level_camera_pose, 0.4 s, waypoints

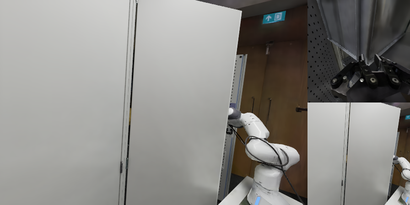R 203 603 1022, -94 26 -20, -21 0 98, 34. Camera 686, 1 8 100, 100 -7 0
R551651506406526480479500598034

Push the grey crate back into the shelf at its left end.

R547651505405526481480501598034
